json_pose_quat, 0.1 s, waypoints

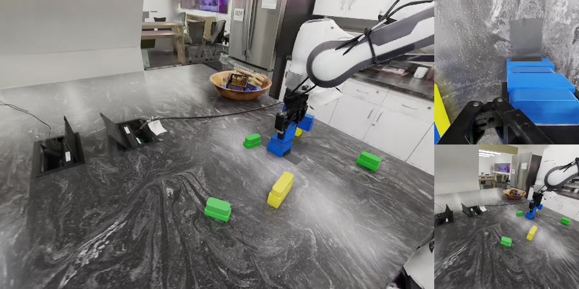R 508 -85 83, 0 -1 -100, 30 95 -1, 63. Camera 382 576 464, 43 -69 -57, -83 -55 4
{"arm": {"position": [0.508, -0.085, 0.083], "rotation": [0.002, -0.154, -0.988, 0.003], "gripper": 0.063}}

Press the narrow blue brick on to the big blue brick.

{"arm": {"position": [0.507, -0.085, 0.082], "rotation": [0.003, -0.154, -0.988, 0.001], "gripper": 0.024}}
